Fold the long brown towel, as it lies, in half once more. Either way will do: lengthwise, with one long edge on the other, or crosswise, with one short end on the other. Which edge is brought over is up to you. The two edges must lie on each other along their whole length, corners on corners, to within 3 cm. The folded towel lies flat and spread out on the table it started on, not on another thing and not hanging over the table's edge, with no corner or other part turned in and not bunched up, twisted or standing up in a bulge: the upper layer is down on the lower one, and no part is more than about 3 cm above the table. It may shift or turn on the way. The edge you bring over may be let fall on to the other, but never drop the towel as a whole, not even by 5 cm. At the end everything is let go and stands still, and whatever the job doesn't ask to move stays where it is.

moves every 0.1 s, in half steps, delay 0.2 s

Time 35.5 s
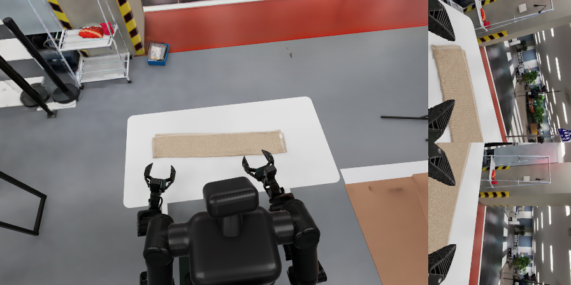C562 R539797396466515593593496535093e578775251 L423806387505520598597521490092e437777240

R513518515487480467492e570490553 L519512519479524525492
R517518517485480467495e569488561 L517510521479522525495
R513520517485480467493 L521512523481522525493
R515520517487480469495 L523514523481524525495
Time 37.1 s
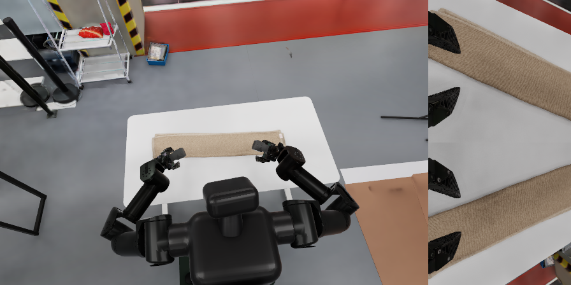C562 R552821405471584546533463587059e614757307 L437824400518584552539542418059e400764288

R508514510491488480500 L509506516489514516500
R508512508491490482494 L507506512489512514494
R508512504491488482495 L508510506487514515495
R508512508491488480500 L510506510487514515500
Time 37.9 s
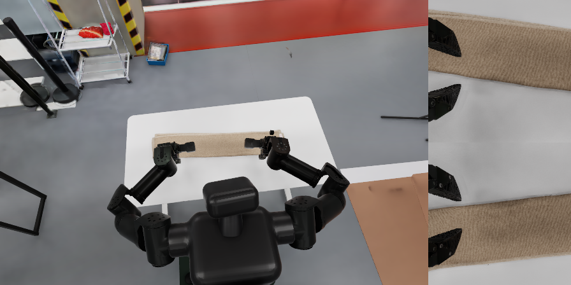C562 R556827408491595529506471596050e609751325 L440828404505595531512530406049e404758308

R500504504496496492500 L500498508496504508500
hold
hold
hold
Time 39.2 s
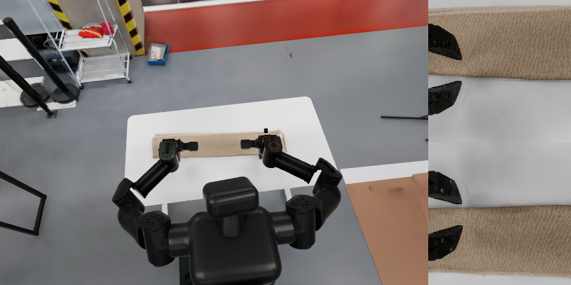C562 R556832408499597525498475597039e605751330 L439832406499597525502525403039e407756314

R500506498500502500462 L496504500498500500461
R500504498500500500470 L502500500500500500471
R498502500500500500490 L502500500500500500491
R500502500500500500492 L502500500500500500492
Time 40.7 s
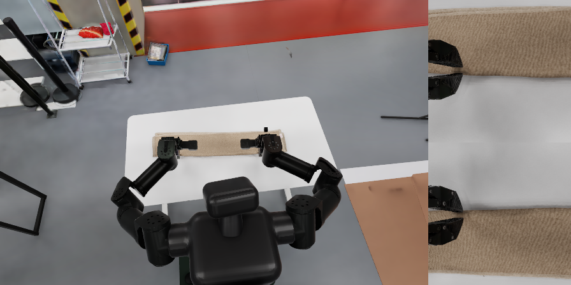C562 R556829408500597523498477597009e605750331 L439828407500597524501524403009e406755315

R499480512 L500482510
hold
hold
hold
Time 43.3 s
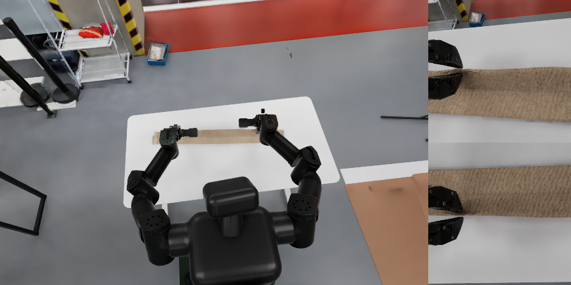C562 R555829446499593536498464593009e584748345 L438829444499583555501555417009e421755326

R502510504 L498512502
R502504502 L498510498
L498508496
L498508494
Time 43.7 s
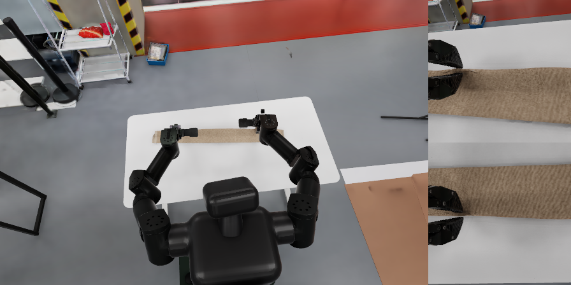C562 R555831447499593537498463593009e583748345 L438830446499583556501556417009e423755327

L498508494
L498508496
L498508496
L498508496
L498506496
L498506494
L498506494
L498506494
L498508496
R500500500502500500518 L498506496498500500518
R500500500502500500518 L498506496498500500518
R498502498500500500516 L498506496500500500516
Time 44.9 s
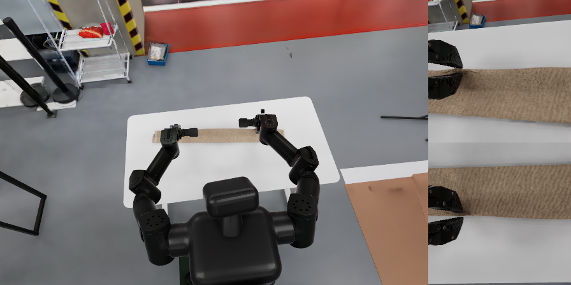C562 R555831447499593537498463593010e583748345 L438830446499582557501557418010e423755327

R498500498500500500507 L500498500502500500507
hold
hold
hold
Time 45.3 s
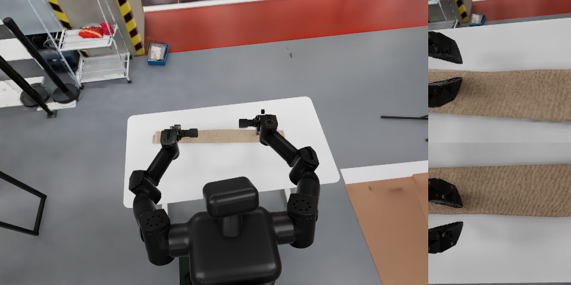C562 R555831447499593538499462593026e583748345 L438831445499583556501556417025e423755327

hold
R500458492500500500517 L498458492500500500517
R501416484500500500517 L499416484500500500517
R497388476502498502527 L503386476504500500527
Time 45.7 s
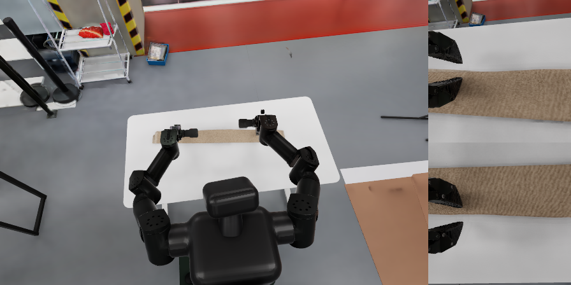C562 R555830446500593537499463593028e584748345 L438830444499583556502556417027e421755326

R494384466502498502519 L508382466504502498519
R493428478504498500513 L509428478502502498513
R490472496504498500505 L504470498504502500505
R496498500 L504494502
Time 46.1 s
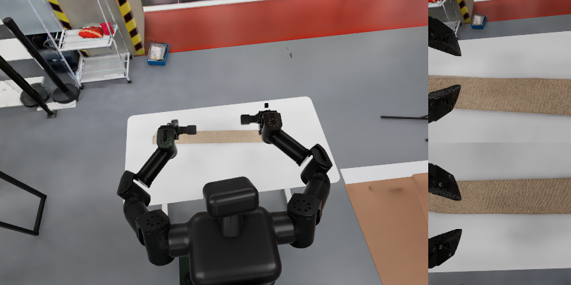C562 R556812440500593537499463593053e594744343 L437812438499583555502555417054e412753322

L502496502
L500496502
L500496504
L502496504
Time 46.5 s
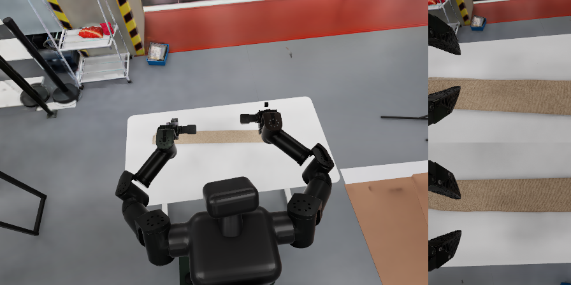C562 R555810440499593538498462593056e595743342 L438810438499583556502556417056e411753321

hold
hold
hold
hold
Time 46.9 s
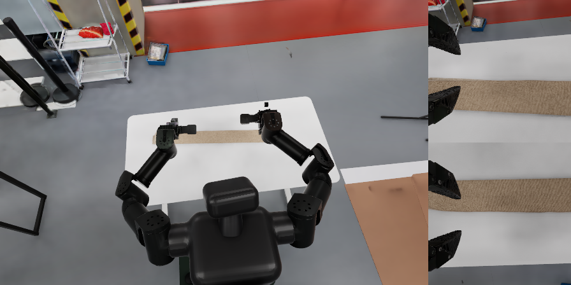C562 R555810440499593537498463593056e595743342 L438810438499583556501556417056e411753321

hold
hold
hold
hold
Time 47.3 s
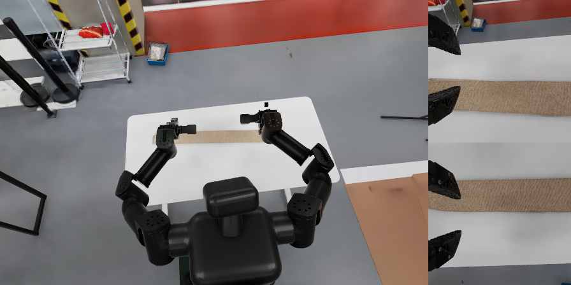C562 R556810440499593537498463593056e595743342 L438810438499583556501556417056e411753321

hold
hold
hold
hold
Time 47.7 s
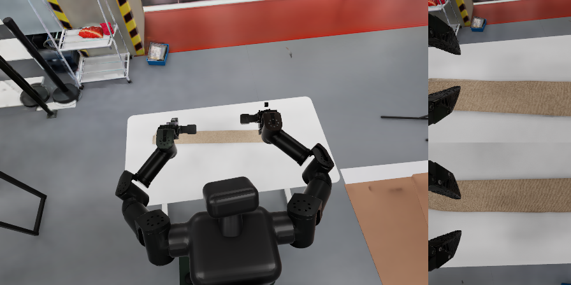C562 R555810440499593537498463593056e595743342 L438810438499583556501556417056e411753321

done
